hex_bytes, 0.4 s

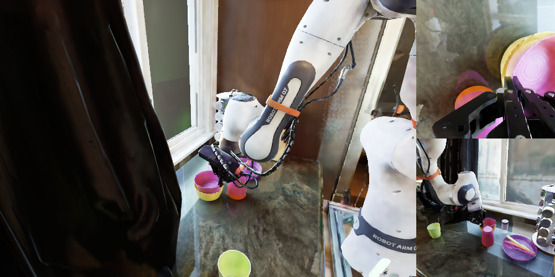R 51 452 634, -15 98 15, -77 -21 59, 3. Camera 534, 0 39 92, 100 0 0

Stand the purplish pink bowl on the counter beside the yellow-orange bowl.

A4078068980A85D637FFF
